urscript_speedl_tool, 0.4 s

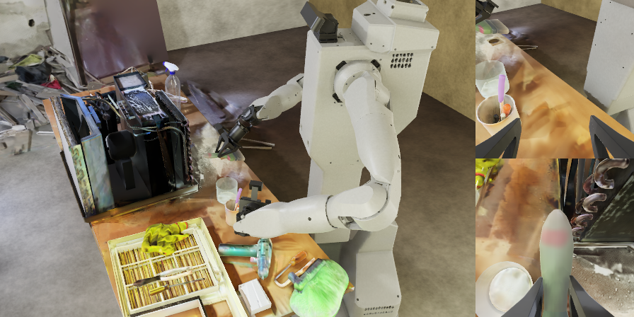R -78 1156 1726, -67 70 -27, -41 -4 91, 22. L 76 1129 1376, 25 32 91, 96 -1 -27, 59. Camera 1340, 0 56 83, 100 0 0

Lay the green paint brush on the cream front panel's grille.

speedl(in_tool([0.025, -0.104, -0.013, 0.32, -0.01, -0.24]), a=5) # right
rq_move(255) # right
speedl(in_tool([0.001, 0.053, -0.046, 0.12, -0.04, -0.04]), a=5) # left
rq_move(74) # left
